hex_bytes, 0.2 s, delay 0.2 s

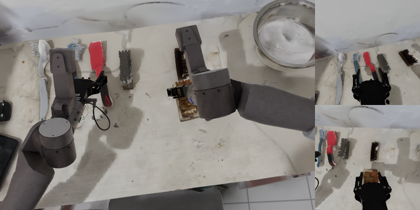R 50 765 290, -15 91 38, 97 8 21, 57. L -205 748 327, 7 58 81, 100 -1 -7, 69. Camera 850, -3 95 31, 100 3 0

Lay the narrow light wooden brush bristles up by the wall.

92976C8A27D281B838C5B800800800800800800000
